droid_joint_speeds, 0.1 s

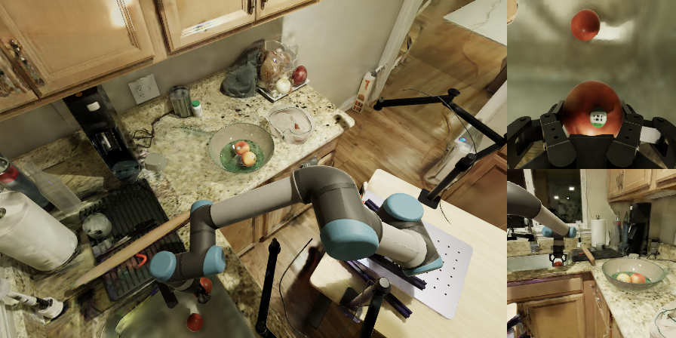R joints -136 -42 68 -103 -89 -30, 419 587 -19, -17 -16 -97, 95 -29 -12, 59. Camera 131 668 1017, 36 -47 -81, -80 -60 0

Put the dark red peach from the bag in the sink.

[0.09, 0.30, 0.19, -0.49, 0.02, 0.09, 0.30]
